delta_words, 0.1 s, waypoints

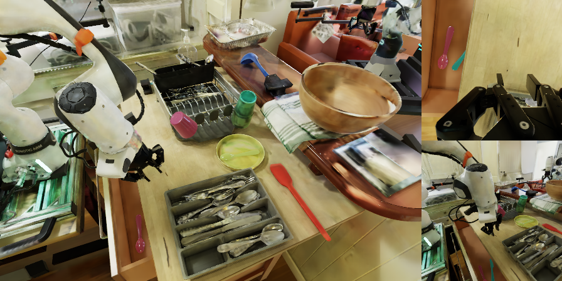R -178 554 414, 18 96 22, 79 -27 55, 36. Camera 655, 0 70 71, 100 0 0

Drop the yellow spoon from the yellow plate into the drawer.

R right 65 down 6 away 24 tipnear 5 ccw 14 tipright 1 close 1
